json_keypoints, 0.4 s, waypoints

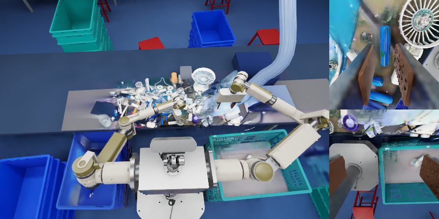R 424 -363 334, -2 1 -100, 1 -100 -1, 84. L 497 -51 45, 0 0 -100, -94 -35 0, 20. Camera -131 25 1338, 47 0 -88, -2 -100 -1
{"right": {"points": [425.9, -364.1, 453.7, 423.1, -310.7, 334.4, 424.3, -414.7, 333.1]}, "left": {"points": [497.1, -50.8, 165.5, 477.9, -57.8, 45.5, 515.8, -43.8, 45.4]}}

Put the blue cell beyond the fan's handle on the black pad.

{"right": {"points": [426.1, -364.1, 453.7, 423.1, -310.7, 334.4, 424.3, -414.7, 333.1]}, "left": {"points": [497.0, -52.1, 137.6, 477.9, -59.0, 17.6, 516.0, -45.3, 17.6]}}
